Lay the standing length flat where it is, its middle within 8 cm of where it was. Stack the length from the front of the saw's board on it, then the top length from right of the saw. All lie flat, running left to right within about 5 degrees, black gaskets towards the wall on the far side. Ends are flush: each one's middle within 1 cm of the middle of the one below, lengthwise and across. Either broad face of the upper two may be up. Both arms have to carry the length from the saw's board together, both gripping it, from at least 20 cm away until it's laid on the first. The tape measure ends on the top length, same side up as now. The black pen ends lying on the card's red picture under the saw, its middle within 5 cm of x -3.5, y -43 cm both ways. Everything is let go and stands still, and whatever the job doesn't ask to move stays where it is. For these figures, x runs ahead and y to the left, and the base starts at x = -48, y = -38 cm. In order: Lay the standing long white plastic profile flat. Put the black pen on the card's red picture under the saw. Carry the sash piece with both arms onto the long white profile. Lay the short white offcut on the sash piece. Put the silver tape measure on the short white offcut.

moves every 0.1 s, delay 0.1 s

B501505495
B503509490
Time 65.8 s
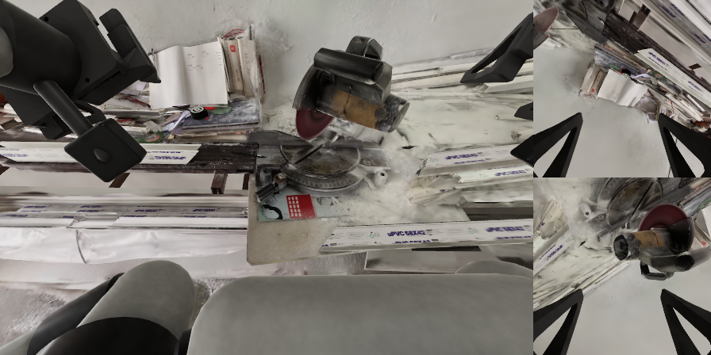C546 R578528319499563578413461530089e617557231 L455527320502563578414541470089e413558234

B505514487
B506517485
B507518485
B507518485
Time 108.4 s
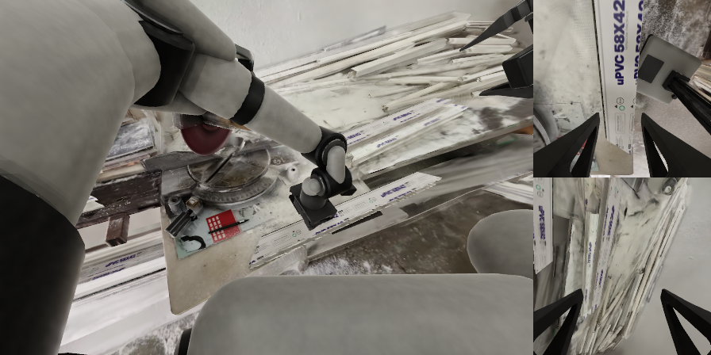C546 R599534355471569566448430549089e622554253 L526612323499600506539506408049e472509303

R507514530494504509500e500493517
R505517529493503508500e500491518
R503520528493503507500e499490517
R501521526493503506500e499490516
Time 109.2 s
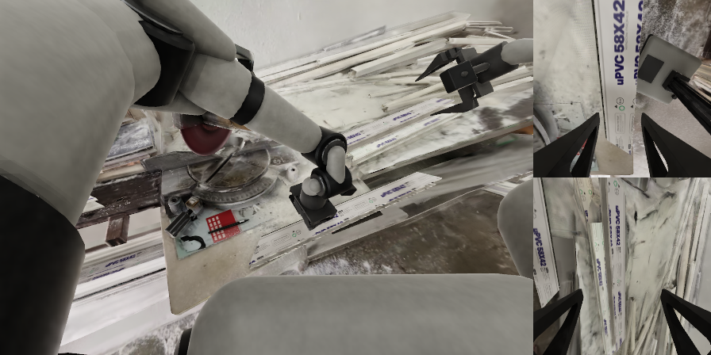C546 R599555374463578551463438569089e622547265 L526612323499600506539506408049e472509303

R495531513491503500500e496487513
R495531510492502499500e496487511
R496530506492502497500e496487510
R498530503492503496500e496487509
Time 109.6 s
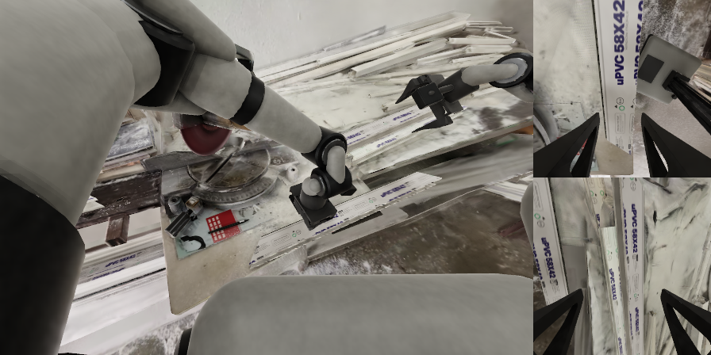C546 R597573377466586537465451580089e620541270 L526612323499600506539506408049e472509303

R498530500492502496500e496487508
R501530497492502495500e495487507
R503529495492502494500e495487506
R504526493493501493500e495487505
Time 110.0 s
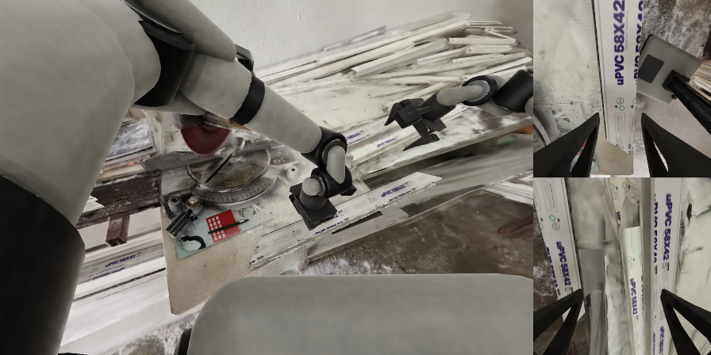C546 R597587375472592527464464586089e619537272 L526612323499600506539506408049e472509303

R506524492494501493500e496488504
R507522491495501493500e496488503
R510521490495501492500e496489502
R510519489495501492500e496490502
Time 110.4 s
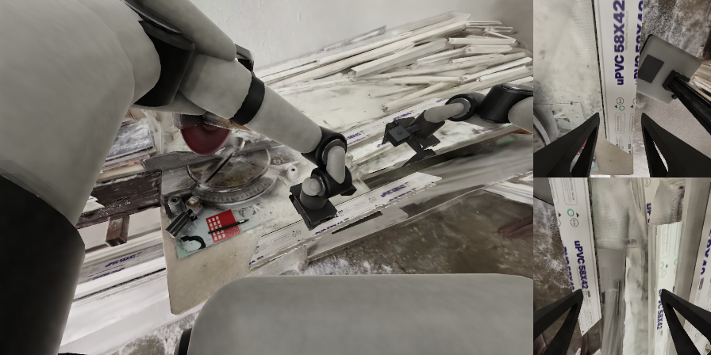C546 R599599370482597516461478589089e617532274 L526612323499600506539506408049e472509303

R511515490496501493500e496490501
R511513490497501494500e497491501
R511511491497501494500e497492501
R511510492498500494500e497493501
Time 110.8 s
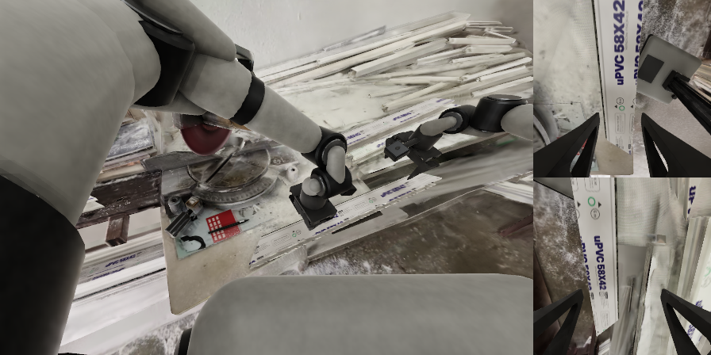C546 R603606364491599509460488591089e616529274 L526612323499600506539506408049e472509303

R510507494498500495500e498495501
R507505496499500496500e498496500
R505503497499500497500e499497500
R503502498e499498500
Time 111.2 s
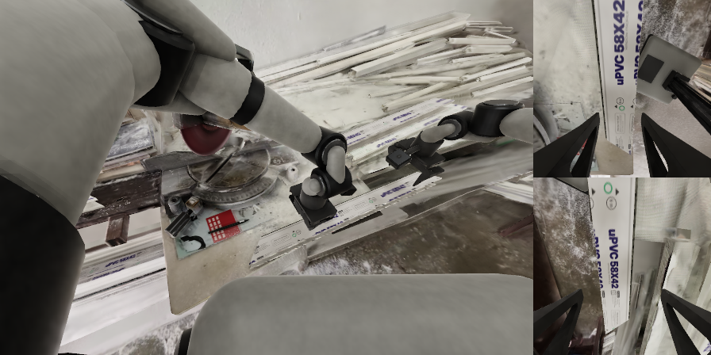C546 R606610361498600505460494591089e615527274 L526612323499600506539506408049e472509303

R502500501e499499500
hold
hold
hold
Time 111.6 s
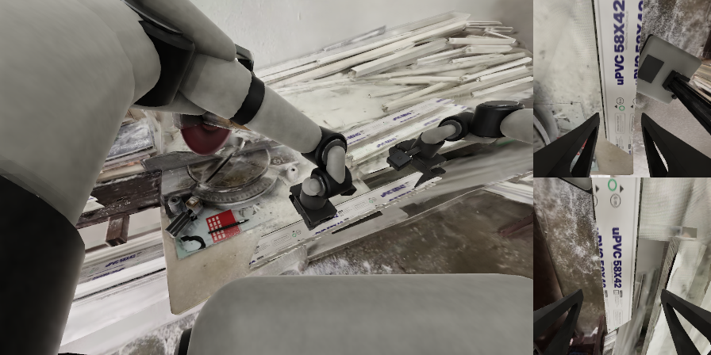C546 R607610360498600505460495591089e615527274 L526612323499600506539506408049e472509303

hold
hold
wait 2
R503514500500501499500 L502512504500500500539
R505527499 L503524508500501499539
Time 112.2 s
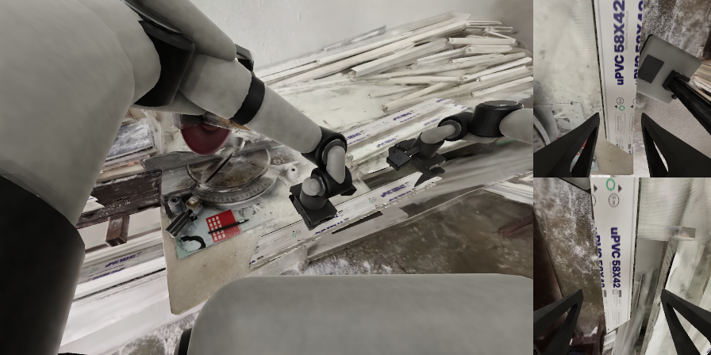C546 R607610361499600506460494591089e615527275 L526612323499600506539506408056e472509304

R504538497500501500500 L503535508499502499525e518514506
R503544495 L502539501498501500506e522514504
R501540496 L505534500
R498535497 L507530499
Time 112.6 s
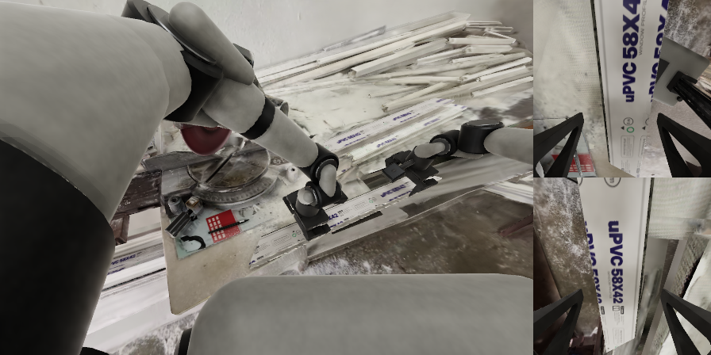C546 R610623361500600507461494592089e614533277 L526625326499600507539507408087e478514305

R496525499 L501524497e514510502
R497517500 L499517499e514503499
R499507501 L503506500
R499502500 L504501501
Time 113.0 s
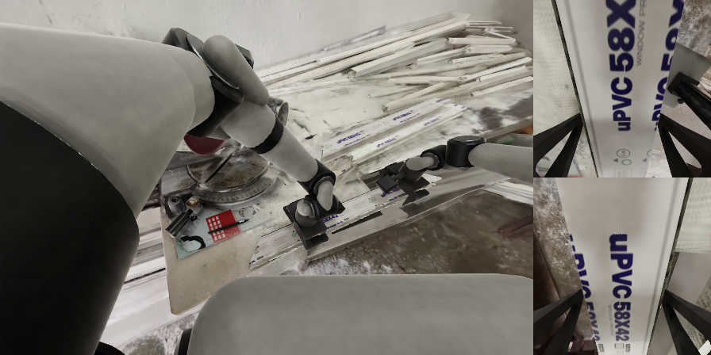C546 R609633360500600506461494592089e613538279 L526634325499600506538506408087e482519306

hold
hold
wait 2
R500501500500501501460 L501500500499500499460
R501501500500501500460 L501500500500500499460
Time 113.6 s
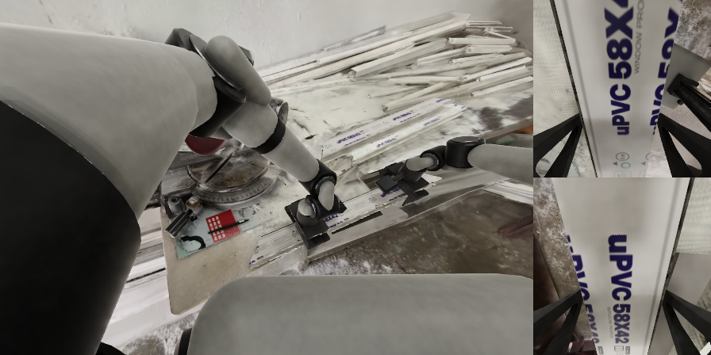C546 R609633360500600506461494592082e613539279 L527634325500600506538505408080e482519306

R500500500500500500460 L500500501500500500460
R500500499499500500460 L500500501500500500460
R500500499499501500460 L499500501500500500460
R500500500500500500460 L499500501500500500460
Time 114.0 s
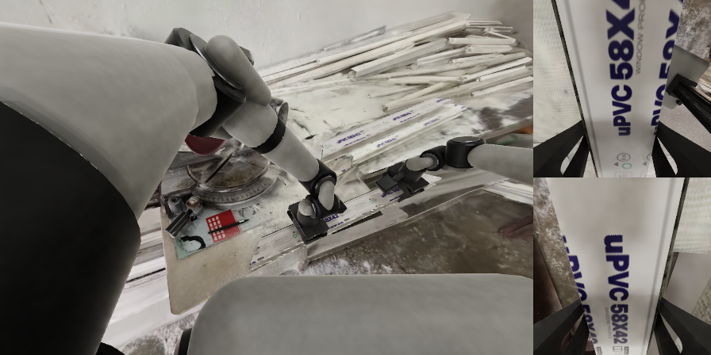C546 R609633360499600506461494592059e613539279 L527634325500600505538505408059e482519306

R500488499 L499489500
R500476500 L500477500
R502468501 L500468502
R503466503 L501468505e506467487
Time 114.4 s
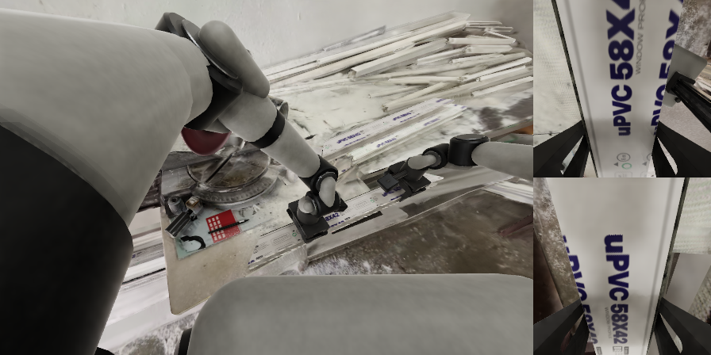C546 R609629359499600505461495592059e613537278 L526629325499600504538504408059e482515305

R502474501 L500476504e509472487
R502481501 L501482503
R502489500 L501492500
R501494500 L499497500
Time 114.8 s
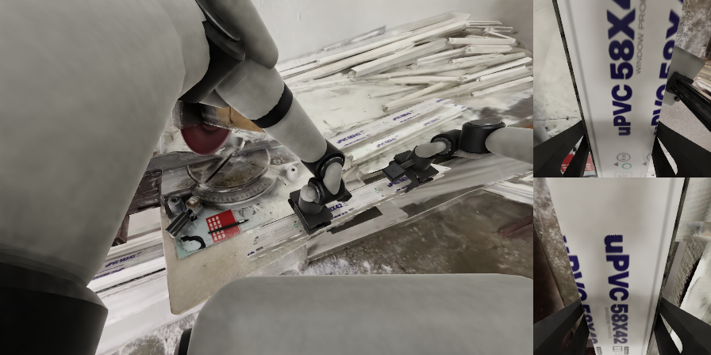C546 R609621360499600506462494592059e614532276 L527621326500600505538505408059e484507302

R501497500
R501497500
R501497500
R501497500 L499498500
R501497500
R502499500
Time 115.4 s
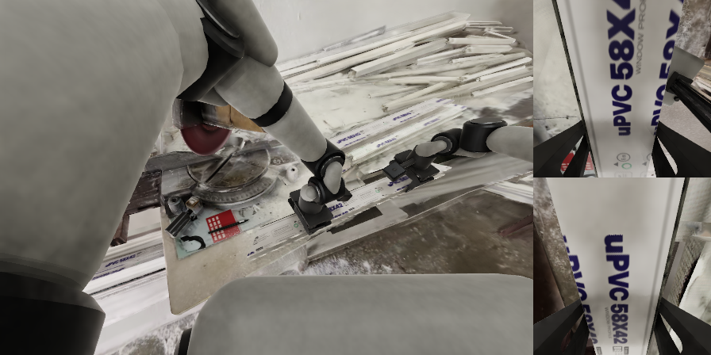C546 R609620360499600506461494592059e614531276 L527621325500600505538505408059e483506301

hold
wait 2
R489496486499503500490 L486495496500503500490
R479492473499506500490 L472491491499506501490
R470488464499508501490 L461486488499508501490
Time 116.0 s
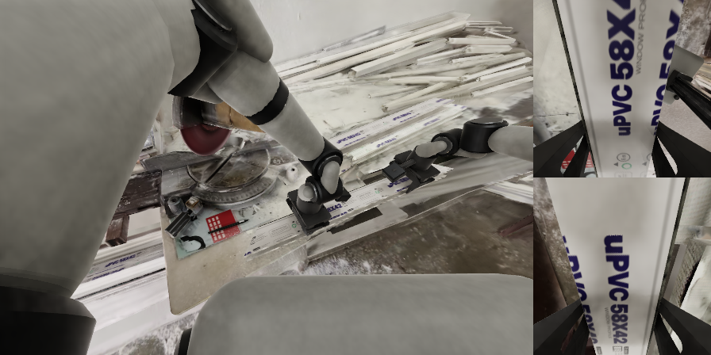C546 R606619356500600505464496593059e615529273 L523619324500600504536504407059e481504300

R466484462500509501490 L457483488500509500490
R463482459500509501490 L455482488500509500490
R464483459499510500490 L455483488500509500490
R463484461499509500490 L456484489499509500490e458484474
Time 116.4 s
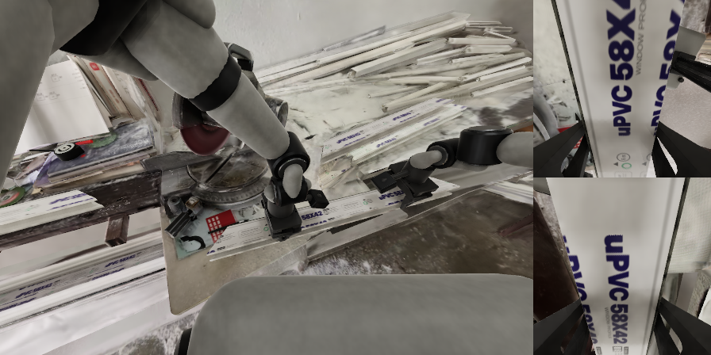C546 R592614339500600502476498597059e617519264 L506614317499600501523502403059e469494292

R459485464500509501490 L454484491500509500490e454488471
R456487470500508501490 L451486494500507500490
R453489474500507500490 L450488496500506500490
R450491482500505500490 L448490500500505500490e461496464
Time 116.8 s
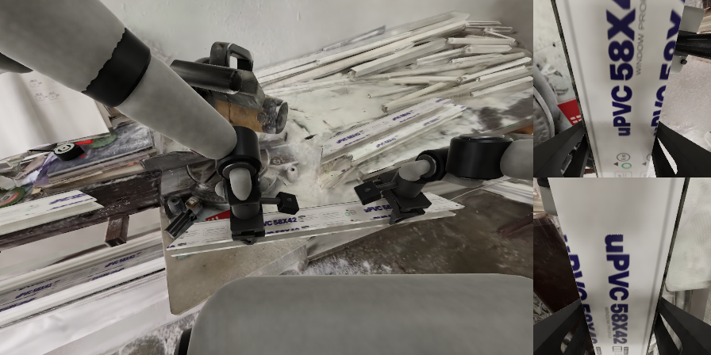C546 R575609324500600500488500599059e616515259 L487608313500600500511500401059e454488281

R448493490501504500490 L447491502500504500490e459502463
R445495493501503501490 L445494503501502500490
R444496493501503501490e481511544 L446495502500502500490
R444496493501503501490e476512548 L446494504500503500490e473507466
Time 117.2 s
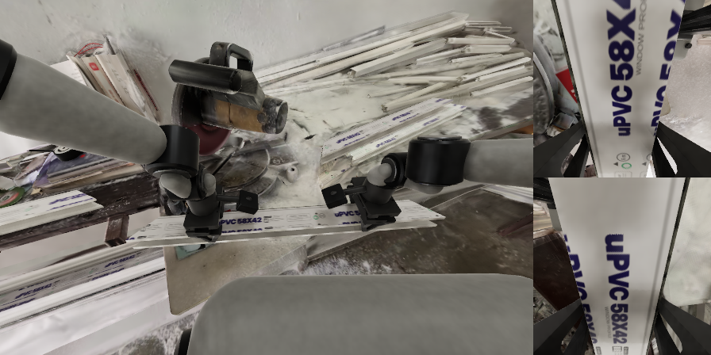C546 R555606318500600499495501600059e613519270 L466605314500600500504500400059e441488266

R445493497502502499490 L447494505501503500490e471512466
R450494499502501500490 L451495505501502500490
R456498495501501501490 L457497502500502500490
R467500495500501501490 L469498501
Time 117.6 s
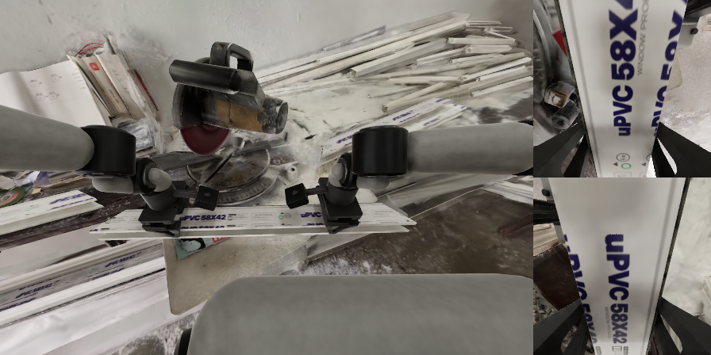C546 R536603316500600500499500600059e604526287 L447603316501600501500501400059e432490255

R477500497e482512519 L478499501
R488501498e490502510 L489500499e491508493
R495500500 L495500501e492507495
hold
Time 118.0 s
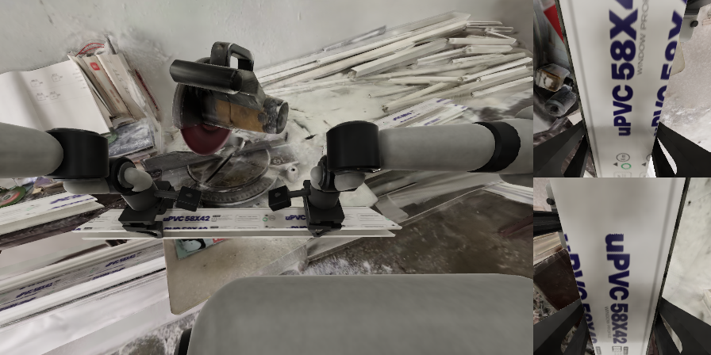C546 R529603315499600500500501600059e599532293 L439603316500600500499500400059e429492251

hold
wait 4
B500504503
B500509506
B501514508
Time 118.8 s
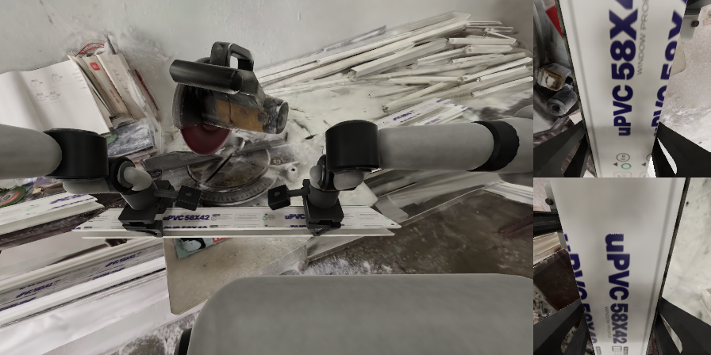C546 R528603315500600500501500600059e598531294 L439603316500600500499500400059e428493250

B501518508
B502520508
B502520508
B502520508
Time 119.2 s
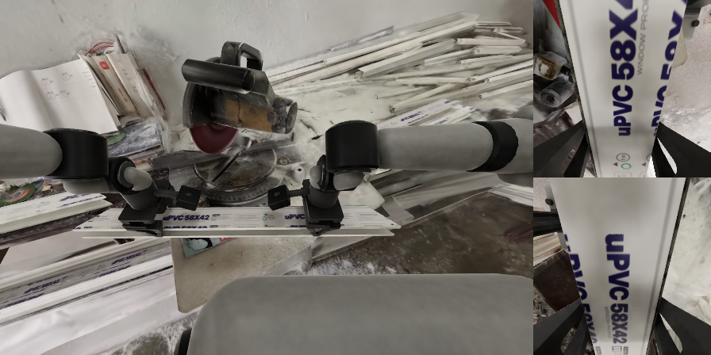C546 R528603315500600500501500600059e598532294 L439603316500600500499500400059e428493250

B502520509
B502519509
B502519509
B502519509
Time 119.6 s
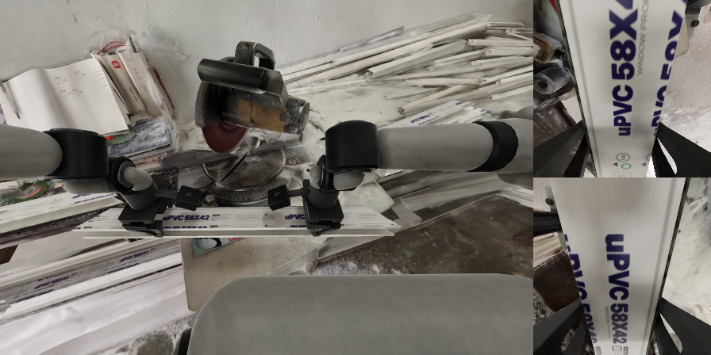C546 R528603315500600500501500600059e598532293 L439603316500600500499500400059e428493250

B502519508
B502520508
B502520508
B502520509
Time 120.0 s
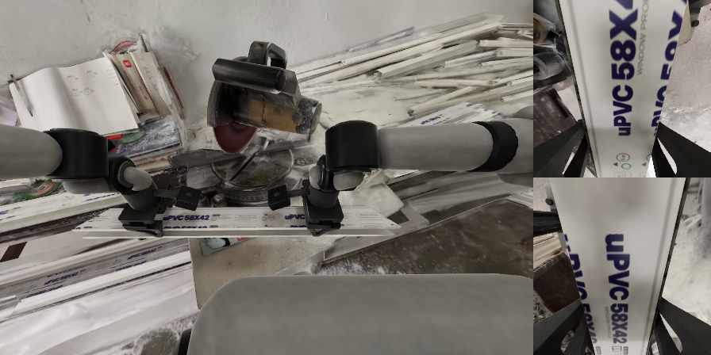C546 R528603315500600500501500600059e598532294 L439603316500600500499500400059e428493250

B502520509
B502519509
B502519509
B502519508
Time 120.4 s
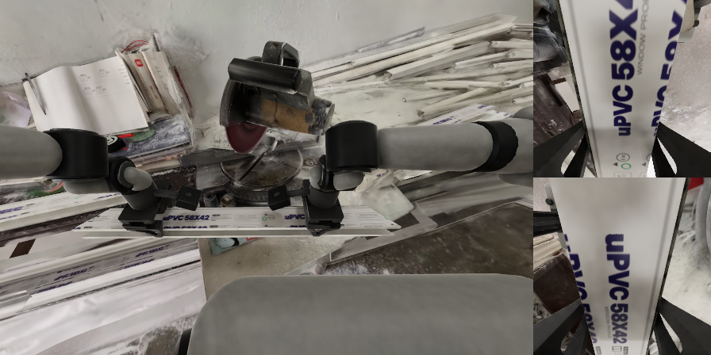C546 R528603315500600500501500600059e598532294 L439603316500600500499500400059e428493250

B502520508
B502520508
B502520508
B502520509
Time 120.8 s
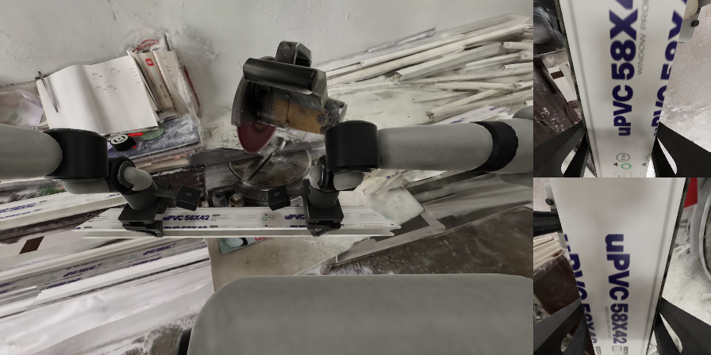C546 R528603315500600500501500600059e598532294 L439603316500600500499500400059e428493250

B502519509
B502519509
B502519509
B502519508
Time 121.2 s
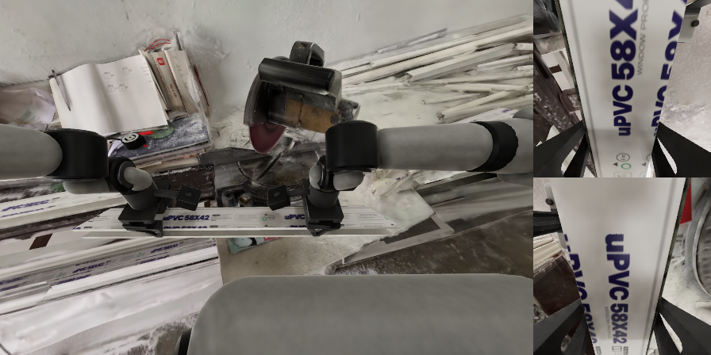C546 R528603315500600500501500600059e598532294 L439603316500600500499500400059e428493250

B502520508
B503520508
B503520508
B503520509
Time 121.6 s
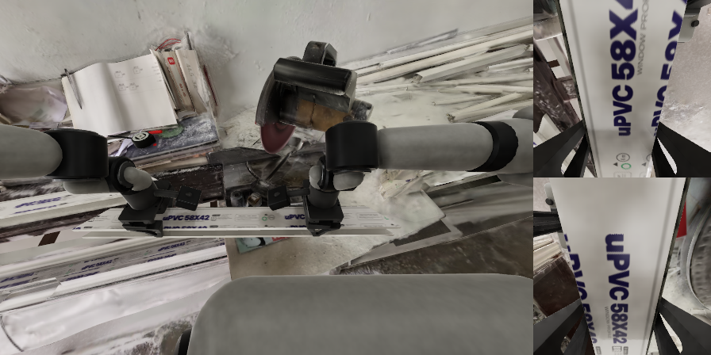C546 R528603315500600500501500600059e598532294 L439603316500600500499500400059e428493250

B502519509
B502519509
B502519509
B502519508
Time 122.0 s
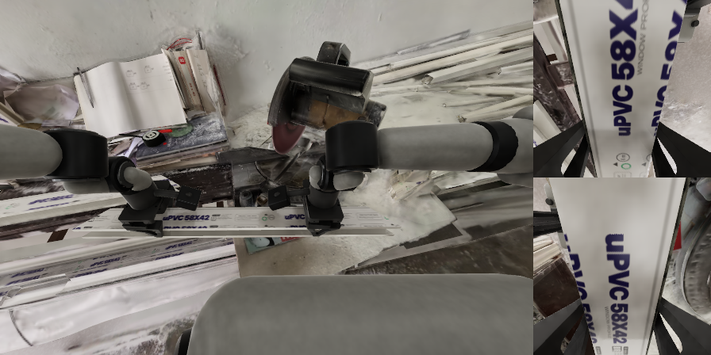C546 R528603315500600500501500600059e598532294 L439603316500600500499500400059e428493250

B502520508
B502520508
B502520508
B502520509
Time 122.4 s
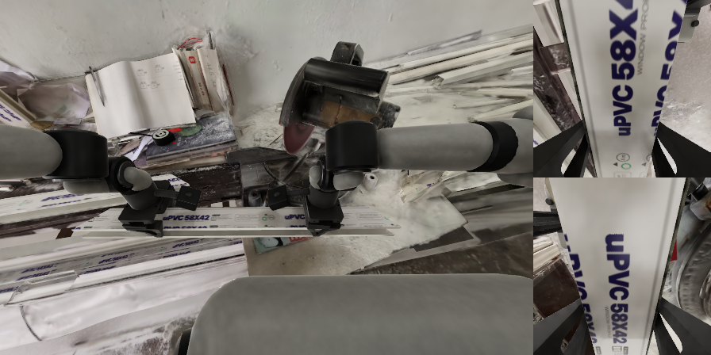C546 R528603315500600500501500600059e598532294 L439603316500600500499500400059e428493250

B502519509
B502519509
B502519508
B503519508
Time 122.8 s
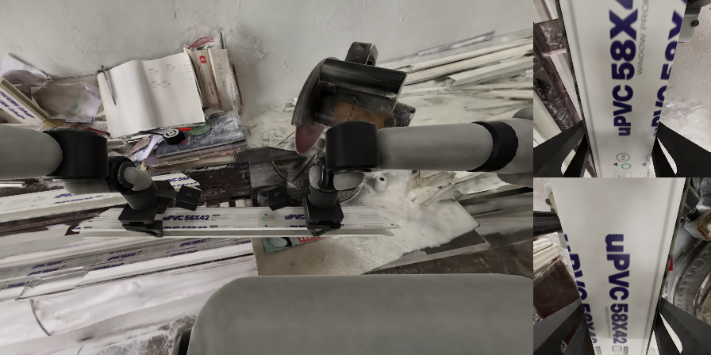C546 R528603315500600500501500600059e598532294 L439603316500600500499500400059e428493250

B503519508
B503520509
B502520509
B502520509
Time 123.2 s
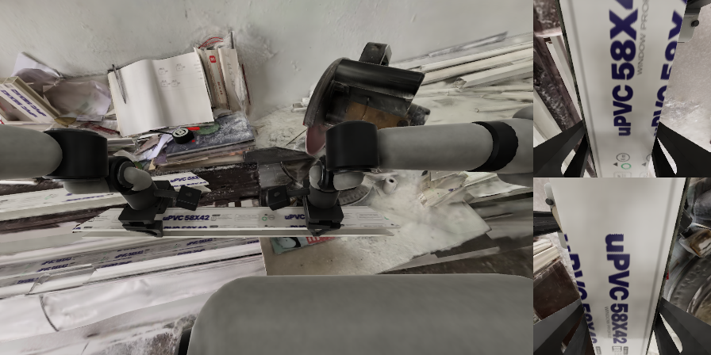C546 R528603315500600500501500600059e598532294 L439603316500600500499500400059e428493250

B502520508
B502519508
B502519508
B502519508
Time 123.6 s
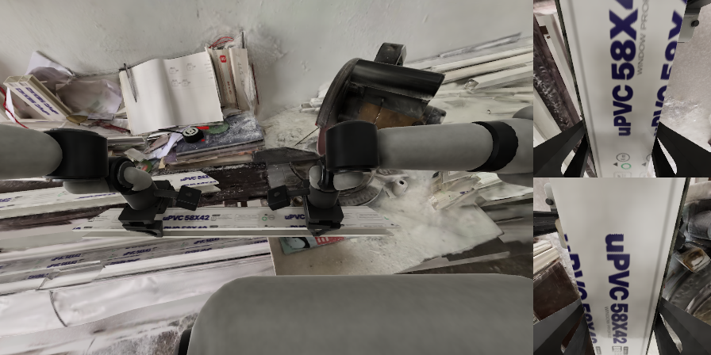C546 R528603315500600500501500600059e598532294 L439603316500600500499500400059e428493250

B502519509
B502519509
B503519509
B503519509
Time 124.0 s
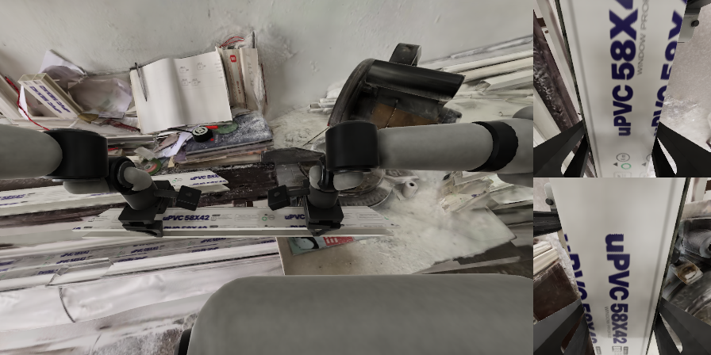C546 R528603315500600500501500600059e598532294 L439603316500600500499500400059e428493250

B503520508
B502520508
B502520508
B502519508
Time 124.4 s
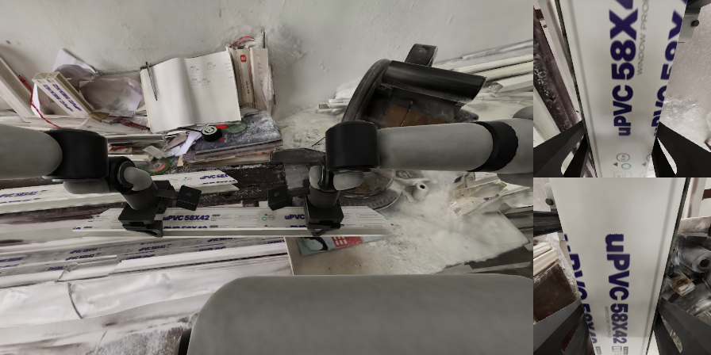C546 R528603315500600500501500600059e598532294 L439603316500600500499500400059e428493250

B502519509
B502519509
B502519509
B502519508
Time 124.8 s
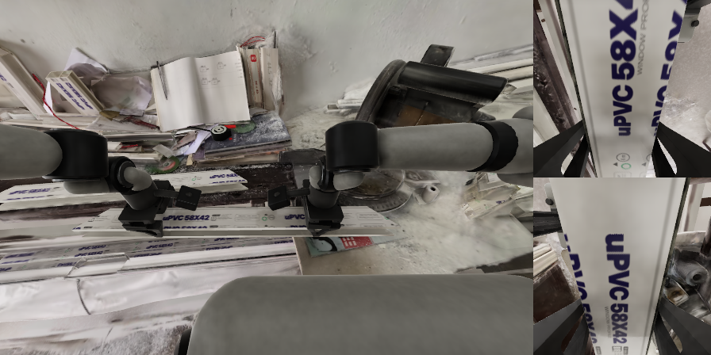C546 R528603315500600500501500600059e598532294 L439603316500600500499500400059e428493250

B503520508
B503520508
B503520509
B502519509
